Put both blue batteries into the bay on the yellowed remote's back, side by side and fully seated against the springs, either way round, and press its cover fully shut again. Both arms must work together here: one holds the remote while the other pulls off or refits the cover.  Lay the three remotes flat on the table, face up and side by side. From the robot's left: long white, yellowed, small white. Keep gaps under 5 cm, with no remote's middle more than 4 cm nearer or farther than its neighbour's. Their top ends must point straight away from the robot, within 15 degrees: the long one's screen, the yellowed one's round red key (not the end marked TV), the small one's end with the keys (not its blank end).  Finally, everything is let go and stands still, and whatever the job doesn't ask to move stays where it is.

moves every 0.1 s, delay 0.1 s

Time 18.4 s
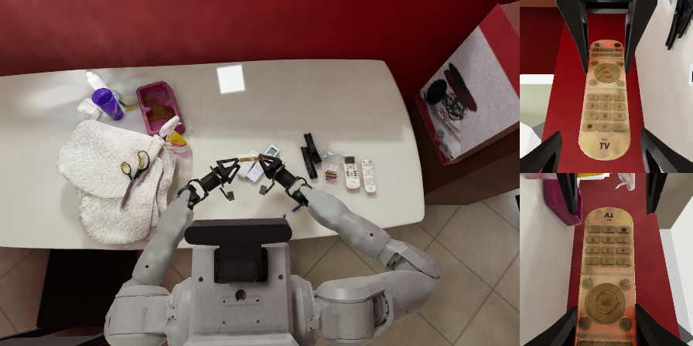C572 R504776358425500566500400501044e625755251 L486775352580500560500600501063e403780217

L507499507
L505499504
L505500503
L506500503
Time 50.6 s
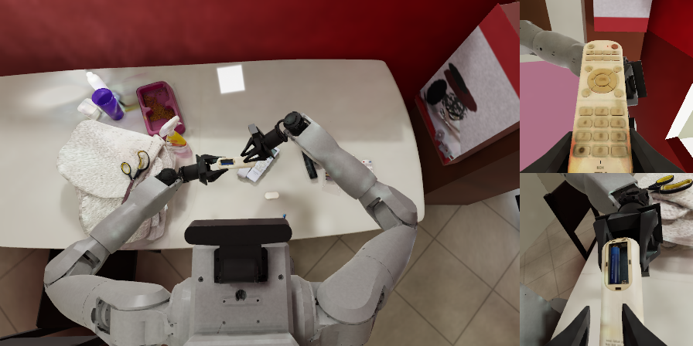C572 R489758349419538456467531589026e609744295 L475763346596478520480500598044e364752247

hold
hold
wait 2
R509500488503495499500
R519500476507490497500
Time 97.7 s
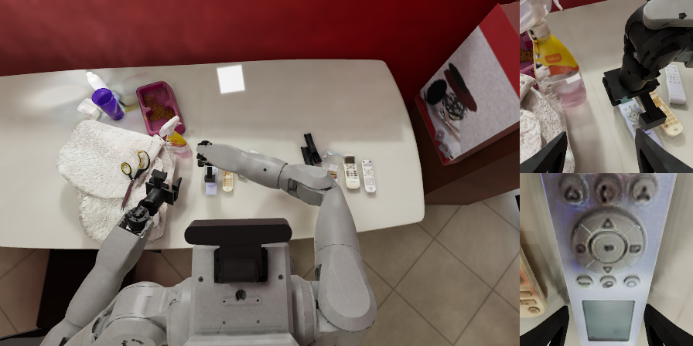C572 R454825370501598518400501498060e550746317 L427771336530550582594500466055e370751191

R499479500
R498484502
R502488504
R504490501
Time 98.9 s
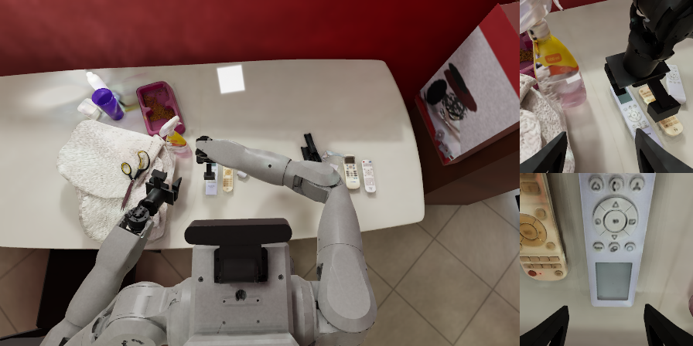C572 R455814370500598518400501497060e554743319 L427771336530550582594500466055e370751191

R500498501
R500498501
R500498501
R500498501
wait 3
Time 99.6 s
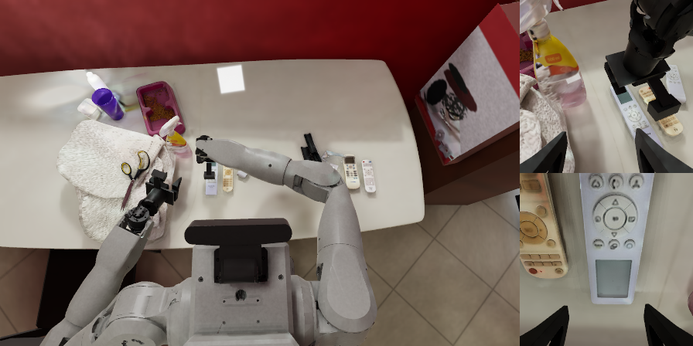C572 R455813370500598518400500497060e555743319 L427771336530550582594500466055e370751191

hold
R515500499500506500500
R530500497500512500500
R535502498499512500500
R538507497499511500500
R538508495499512500500
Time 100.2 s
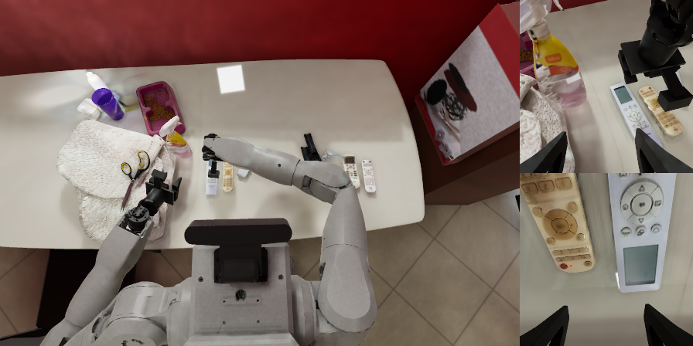C572 R466811372502598518401500513061e563744318 L427771336530550582594500466055e370751191

R532506493499511500500
R533507495499512500500
R532507496500512500500
R529507494500510500500
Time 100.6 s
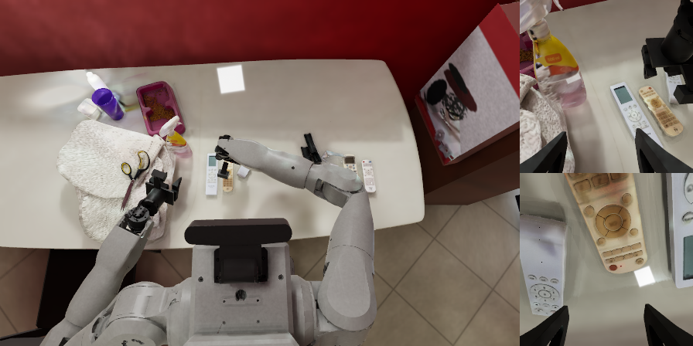C572 R477812371504598518404499528061e572745315 L427771336530550582594500466055e370751191

R520507495499506499500
R516506496499505500500
R513505498500505500500
R513505497500505500500
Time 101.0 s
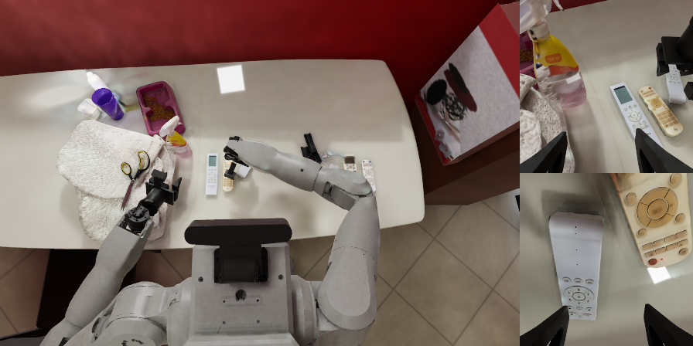C572 R486814370507598517408500538061e578746312 L427771336530550582594500466055e370751191

R513506497499504500500
R511505497499503500500
R509504498500503500500e507496500
R507504497500503500500e506496501
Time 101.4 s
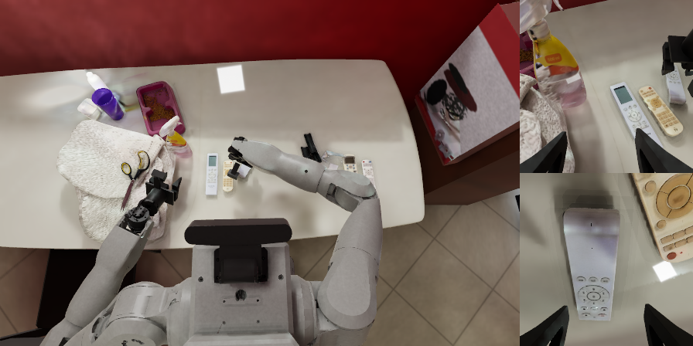C572 R490815370508598516410500543061e581746311 L427771336530550582594500466055e370751191

R507504497
R507501500500502500500
R505500501
R502501500
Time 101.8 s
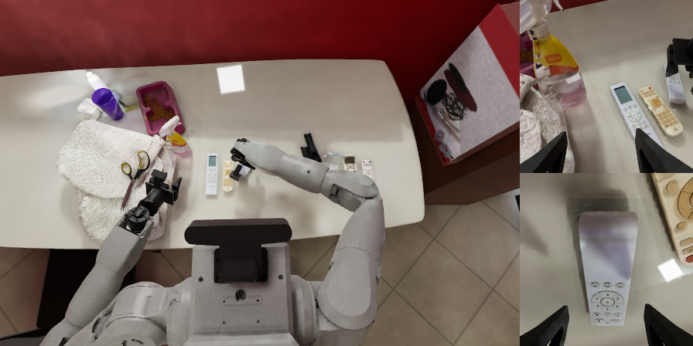C572 R493816369509598515411501546061e583745311 L427771336530550582594500466055e370751191

hold
R499501499
R499501499
R499501499
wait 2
R498509500
R497516501500498500500
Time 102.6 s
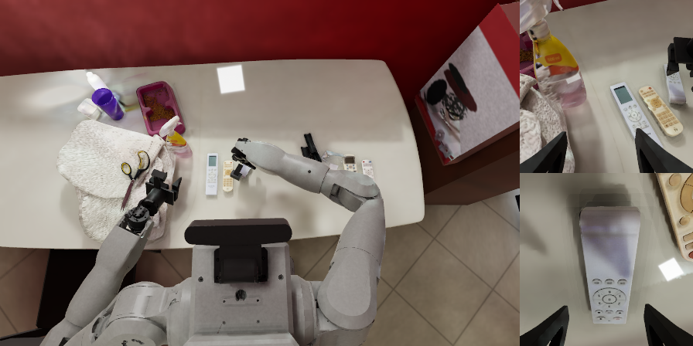C572 R493816369508598516411500546061e583746311 L427771336530550582594500466055e370751191

R499518502
R500520498
R501516498
R501511499
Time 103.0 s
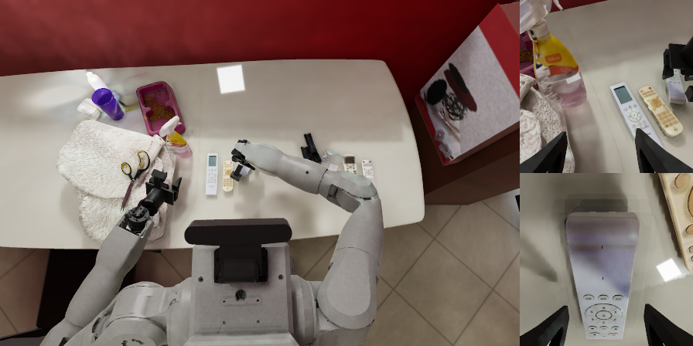C572 R493822369508598516411500545061e582747310 L427771336530550582594500466055e370751191

R501507501
R500505501
R500504500500500500460
R501503499500500500460
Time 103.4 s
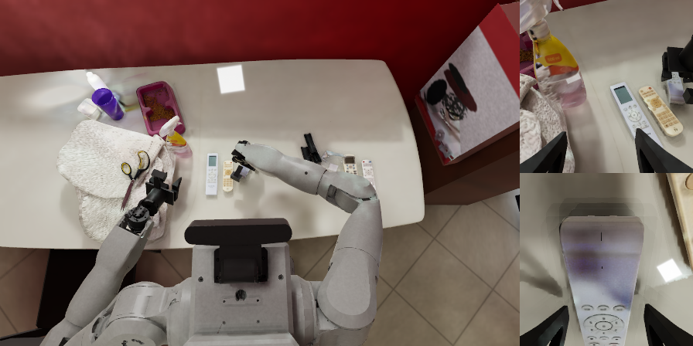C572 R493824370508598516411500545054e581747310 L427771336530550582594500466055e370751191

R501503499500500500460
R501503499500500500461
R501503499500500499461
R501502500500500500461
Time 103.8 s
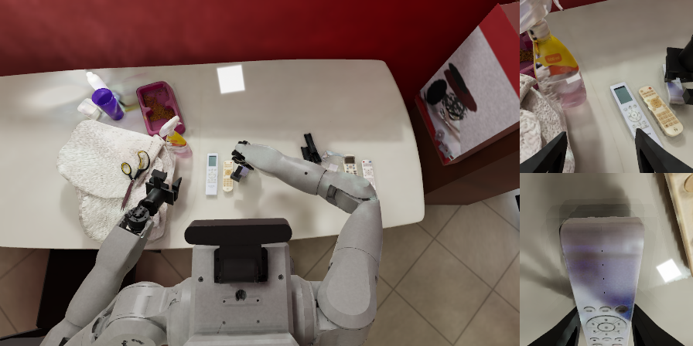C572 R493824370508598516411500545040e582748310 L427771336530550582594500466055e370751191

R501493500
R501484500
R497486492500492500490
R494490487500485500490
R493493485500482500490
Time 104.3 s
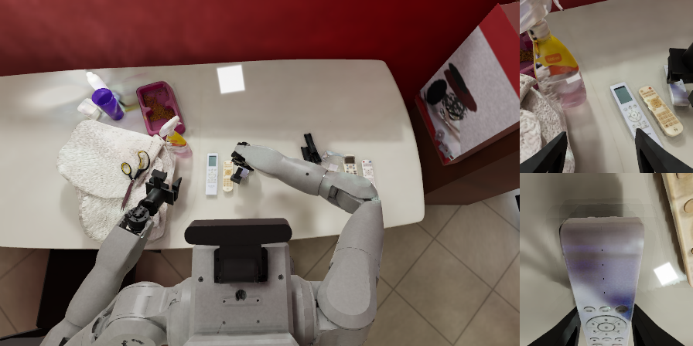C572 R492822366507599515408500539040e583747310 L427771336530550582594500466055e370751191

R493494485501482500490
R493493486501482500490
R493493486501483500490
R494496489501484500490
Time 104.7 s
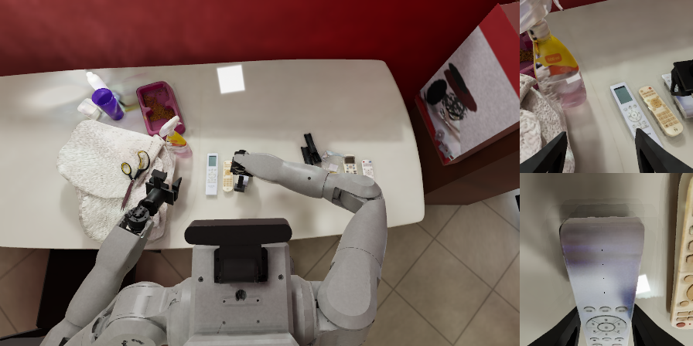C572 R489822359503599516401501514040e586746310 L427771336530550582594500466055e370751191

R494500489501485500490
R497503495501492500490
R499504500e499507495
R500503503e498508494
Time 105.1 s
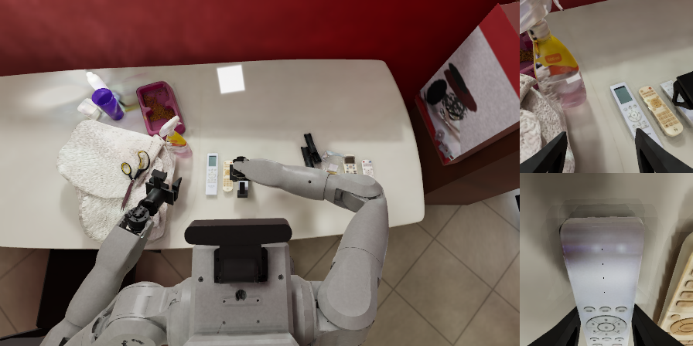C572 R487823355500598518400500497040e587745309 L427771336530550582594500466055e370751191

R499503502
R501505500
R501503500
R500502501
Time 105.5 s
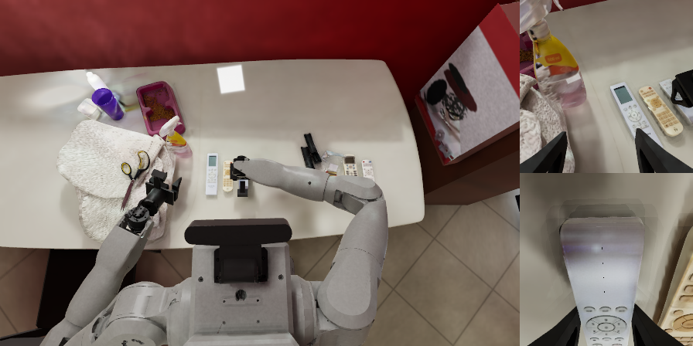C572 R487824356500598518400500498040e587747308 L427771336530550582594500466055e370751191

R501502501
R501502501500500500515
R501502501500500500515
R501502501500500500514
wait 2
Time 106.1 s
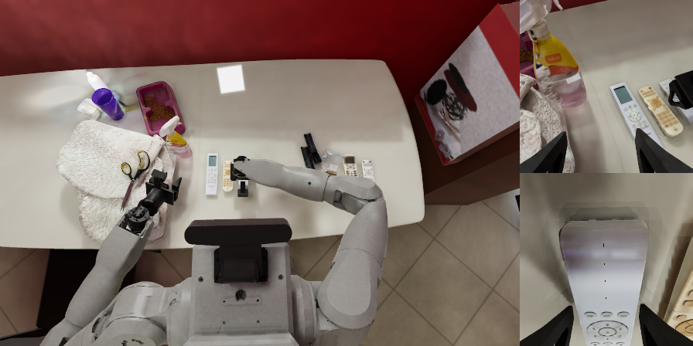C572 R488825356499598518400500498053e587747308 L427771336530550582594500466055e370751191

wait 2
R500487501
R500474500
R505457497
R511443500
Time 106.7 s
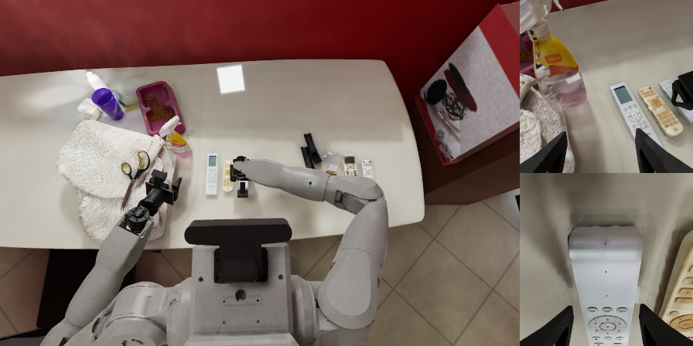C572 R488820353500599516400501497053e588745308 L427771336530550582594500466055e370751191

R517438501e524481501
R519440500e523479501
R511466497
R504490498
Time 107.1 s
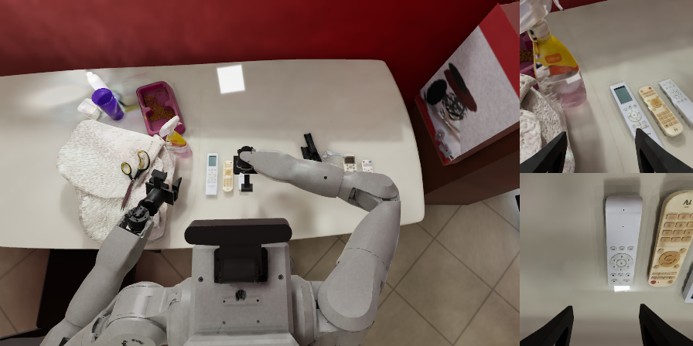C572 R494795354499598518400499498053e596739310 L427771336530550582594500466055e370751191

hold
R499502498
hold
hold
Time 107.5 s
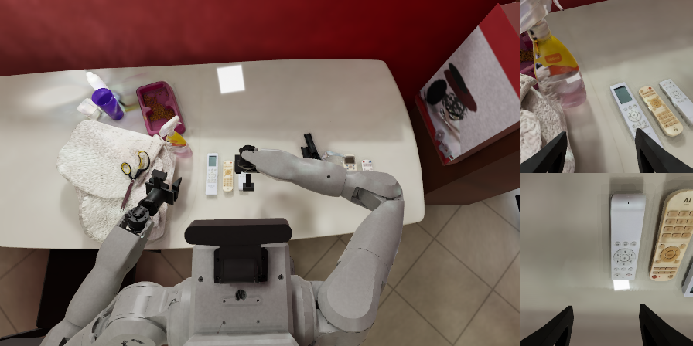C572 R494796354499598518400500498053e597737310 L427771336530550582594500466055e370751191

hold
hold
hold
hold
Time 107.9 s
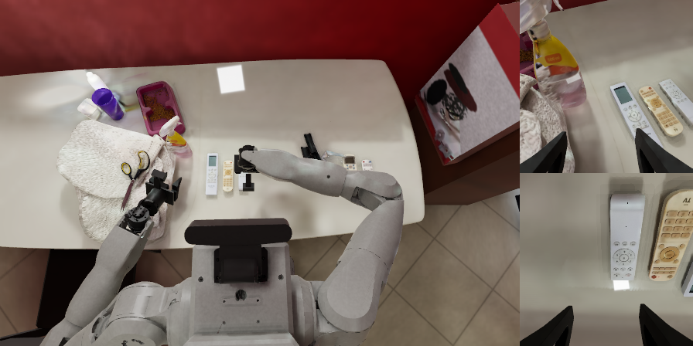C572 R494796354499598518400500498053e597737310 L427771336530550582594500466055e370751191

hold
hold
hold
hold
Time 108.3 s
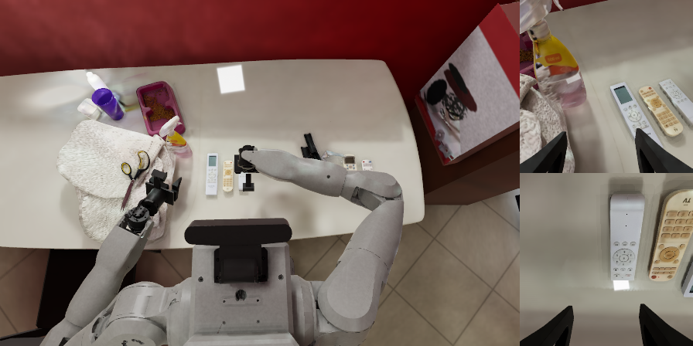C572 R494796354499598518400500498053e597737310 L427771336530550582594500466055e370751191

hold
hold
hold
hold
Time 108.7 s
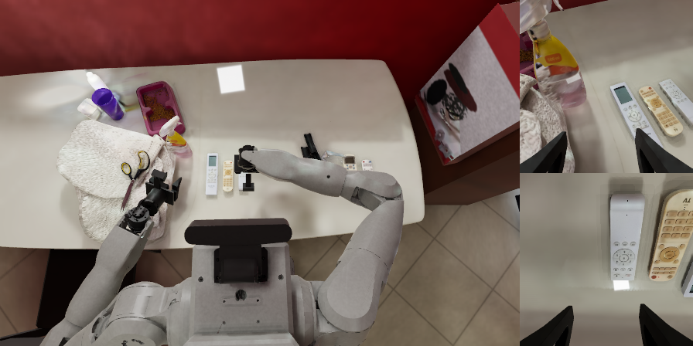C572 R494796354499598518400500498053e597737310 L427771336530550582594500466055e370751191

done
